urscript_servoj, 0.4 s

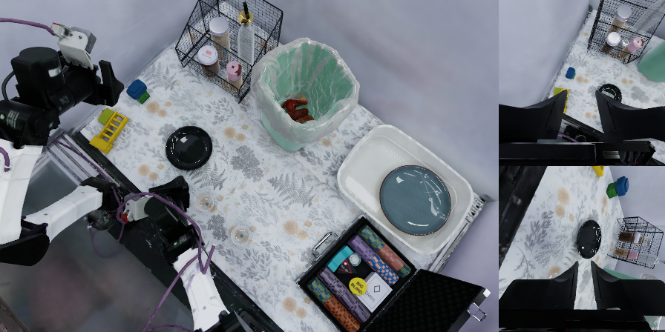R joints 75 105 65 4 5 -60, 175 167 107, 29 74 -60, 60 35 72, 26. L joints 24 56 72 -51 1 -1, 247 411 301, 75 33 -57, 40 -91 1, 59. Camera 188 -95 963, 18 16 -97, 66 -75 0
servoj([1.3131, 1.8405, 1.1354, 0.0696, 0.0874, -1.0559]) # right
rq_move(183) # right
servoj([0.4152, 0.9826, 1.2630, -0.8987, 0.0098, -0.0118]) # left
rq_move(93) # left

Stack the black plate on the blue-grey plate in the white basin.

servoj([1.3310, 1.9859, 1.1585, 0.2097, 0.1257, -1.0424]) # right
rq_move(180) # right
rq_move(90) # left
